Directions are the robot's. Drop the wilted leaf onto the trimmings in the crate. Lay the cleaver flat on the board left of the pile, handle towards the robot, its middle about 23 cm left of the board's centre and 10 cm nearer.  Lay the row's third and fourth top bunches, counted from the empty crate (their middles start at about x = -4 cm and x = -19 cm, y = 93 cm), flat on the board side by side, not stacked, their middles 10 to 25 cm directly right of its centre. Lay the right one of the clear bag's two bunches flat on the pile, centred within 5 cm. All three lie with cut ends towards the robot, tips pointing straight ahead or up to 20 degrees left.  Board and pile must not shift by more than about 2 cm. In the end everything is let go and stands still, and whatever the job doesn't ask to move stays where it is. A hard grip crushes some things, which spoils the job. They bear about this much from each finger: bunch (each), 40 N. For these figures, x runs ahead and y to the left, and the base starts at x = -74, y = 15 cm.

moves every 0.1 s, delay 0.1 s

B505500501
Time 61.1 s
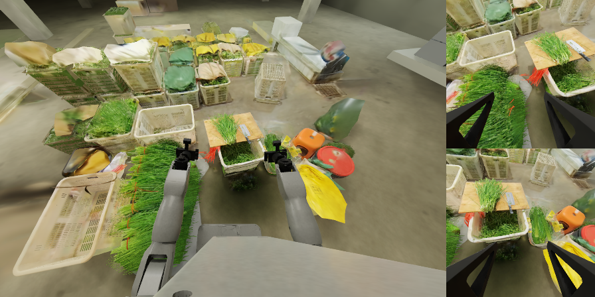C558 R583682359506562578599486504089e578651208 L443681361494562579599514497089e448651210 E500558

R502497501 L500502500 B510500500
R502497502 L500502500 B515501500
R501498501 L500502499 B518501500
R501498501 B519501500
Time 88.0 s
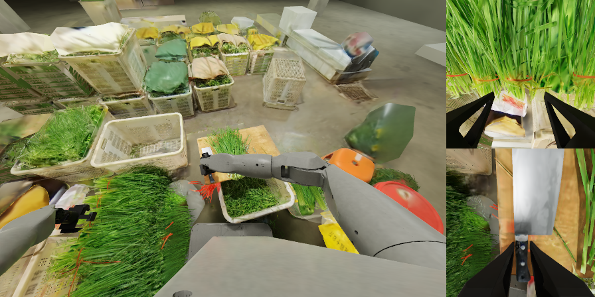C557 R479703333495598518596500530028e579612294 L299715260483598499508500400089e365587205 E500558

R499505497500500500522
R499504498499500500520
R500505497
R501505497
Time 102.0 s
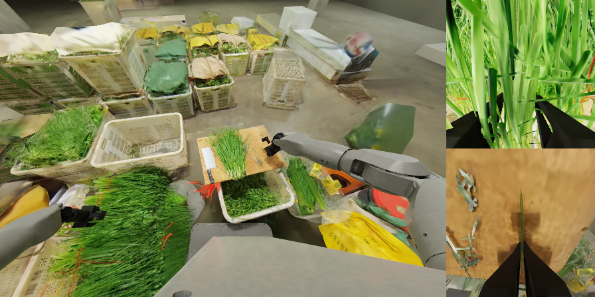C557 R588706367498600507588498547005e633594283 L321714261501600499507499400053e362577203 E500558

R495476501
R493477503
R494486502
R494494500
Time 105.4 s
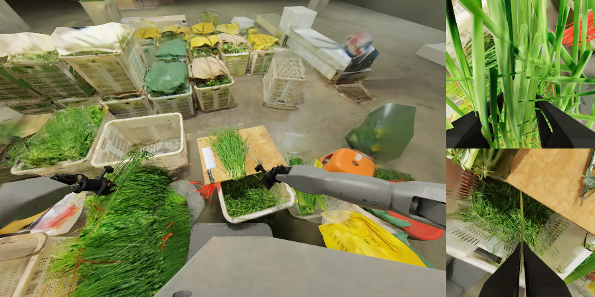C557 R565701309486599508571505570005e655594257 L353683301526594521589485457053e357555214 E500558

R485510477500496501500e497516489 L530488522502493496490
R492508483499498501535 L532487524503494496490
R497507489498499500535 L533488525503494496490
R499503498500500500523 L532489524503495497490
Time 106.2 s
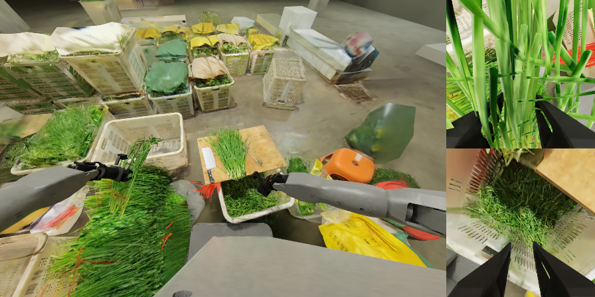C557 R562703303484598508569505573039e655597254 L374676317527592528594482471053e359563213 E500558

R516499500501504500500 L538492523503499496490
R529497501501506500500 L538493522502500497490
R538497501501507499500 L538491524502501496490
R541497499501508499507 L539490525503501496490
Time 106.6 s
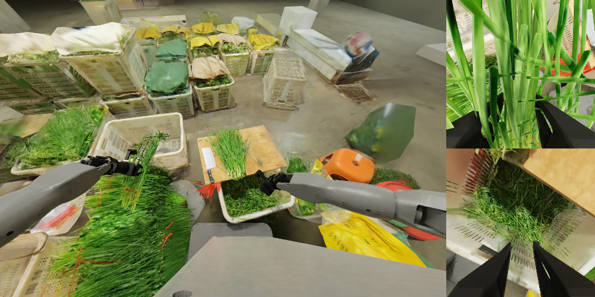C557 R570702305485598511573503568039e658594250 L387674323528592528594480471053e361576211 E500558

R539497498501508500507e517487475 L538490525503500497490
R538496498501508501506e516487475 L539490524503501497490e508522512
R539498496501508500500 L540490523502501496490e507518515
R540499495500508499505 L539488524502501496490
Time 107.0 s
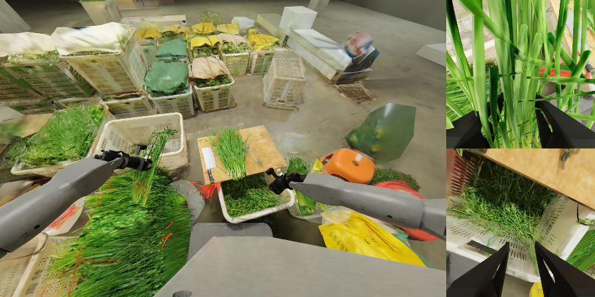C557 R584699306486598515580502560047e664588242 L399674329530591528593478471052e365586214 E500558

R539497497501507500500 L539484530504501497490
R538496499501507500505 L540485529504501496490
R540496501501508499500 L541490523502501496490e508513521
R539496500501508499500 L541492520501501496490e507509522
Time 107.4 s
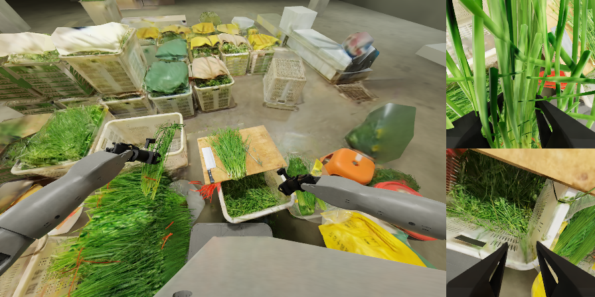C557 R598697306487598518585502552052e669581236 L411671339532590530593477471052e369594220 E500558

R539497500501508500500 L540487523502501497490
R541497499501508499506 L538480531504501497490
R539497500501508499506 L539481530505501496490e510510524
R526498499501505499500 L531490517503501496490e503499519
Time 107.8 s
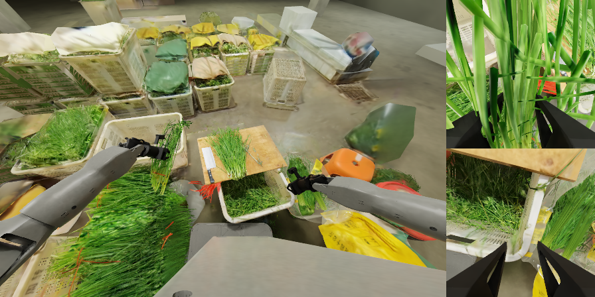C557 R612695306489597521590501543057e672575230 L423668346533589531592475471052e372598227 E500558

R521499499501504500500 L524492512502501497490
R520500499501504500500 L517488515
R520500499500504500500 L517486518503500498490
R518500500500504499500 L520489514502501497490e500494516
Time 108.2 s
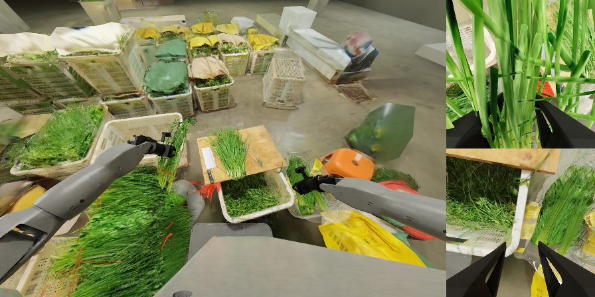C557 R618694307490597523592501538057e673572228 L427667349533589530592475471052e373598232 E500558

R513500500 L519494508501501497490e497488515
R509500499 L515492509502501498490
R509500499500502500500 L506486514504500499490
R511500500 L507485515504500499490
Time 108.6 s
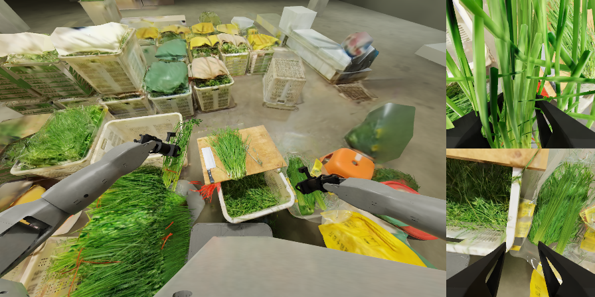C557 R622693307491597523593500536057e674570226 L433668350535589529592473470052e374597236 E500558

R512501500501502500500 L511491510502500498490e497489512
R511501500501502500500 L513495506e496487513
R510501499 L513491508502501497490e497488512
R507501499 L505486512504500499490
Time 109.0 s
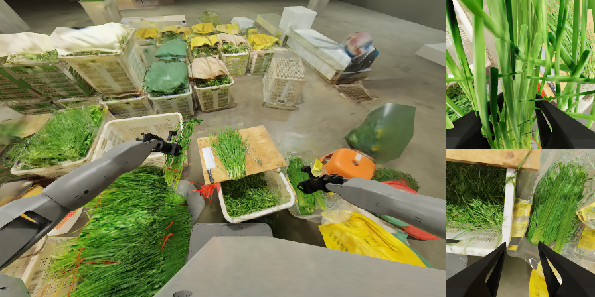C557 R625693307491597524594500534057e674569225 L436670350536589527591472470052e373595239 E500558

R504501499 L502485513505499499490
R502502499 L504491506
R502502499 L507496501
R502502499 L508497501
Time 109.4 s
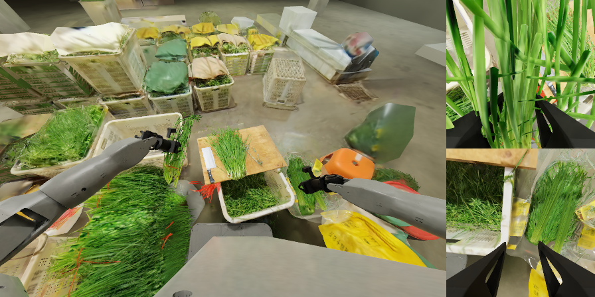C557 R625693307491597524594500534057e675569225 L435666353535588531592474470052e373593240 E500558

R502502499 L507497501
R502501499 L506497502
L504499501
L502499502
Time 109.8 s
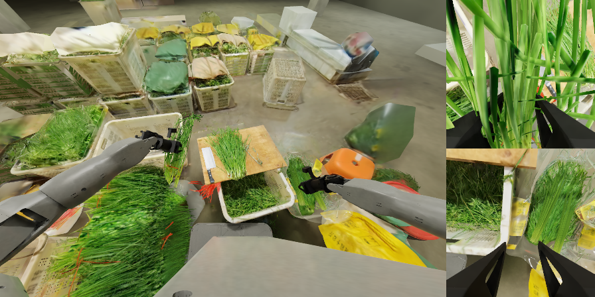C557 R626693307491597524594500534057e675569225 L436666353536588531591473469052e373593240 E500558

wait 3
B500497494
B500494489
B500490484
B499487483
